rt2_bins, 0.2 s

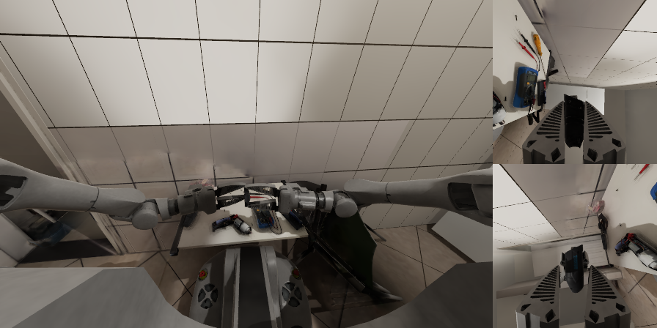R 199 10 207, 14 99 -2, -16 0 -99, 71. L 230 31 205, 35 -94 -3, 9 0 100, 46. Base. Camera -241 28 607, 86 -2 -50, -2 -100 1

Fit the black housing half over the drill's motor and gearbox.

0 127 129 128 128 128 129 101 128 128 128 128 128 128 169 128 128 128
